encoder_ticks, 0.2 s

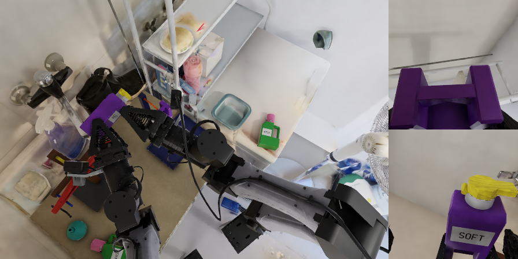R joints 20 65 28 51 -9 75, 346 0 500, 86 46 24, 34 -16 -93, 93. L joints -12 76 23 71 1 -91, 374 67 474, 93 -22 31, -30 8 95, 57. Camera 71 30 987, 32 -23 -92, -58 -81 0
2271,2787,2370,2626,1951,2897,93,1914,2911,2312,2854,2062,1017,57

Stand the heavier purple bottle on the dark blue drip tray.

2273,2789,2374,2624,1957,2898,94,1900,2929,2340,2906,2021,990,16
